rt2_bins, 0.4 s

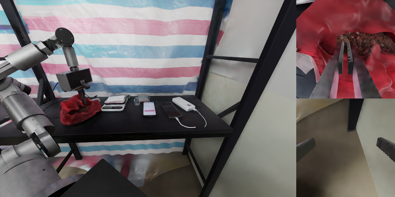R 471 -152 -375, 55 19 -82, 34 -94 1, 92. L 349 598 69, 0 1 -100, -90 -44 0, 5. Base. Head 33 26. Camera 125 27 327, 76 49 -43, 55 -84 0

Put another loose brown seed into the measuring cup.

0 128 128 128 128 128 128 0 161 111 140 127 123 142 255 128 128 128 129 128
